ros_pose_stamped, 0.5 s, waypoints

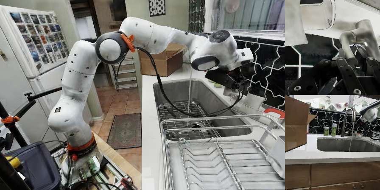R 702 -461 380, 64 -10 -76, 31 94 14, 27. Camera -119 -630 707, 60 67 -44, 70 -70 -12
pose: {position: {x: 0.7016, y: -0.4606, z: 0.3801}, orientation: {x: 0.171, y: 0.923, z: 0.011, w: 0.344}}
gripper: {position: 0.0266}

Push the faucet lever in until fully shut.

pose: {position: {x: 0.6993, y: -0.4287, z: 0.3879}, orientation: {x: 0.179, y: 0.924, z: 0.010, w: 0.337}}
gripper: {position: 0.0267}
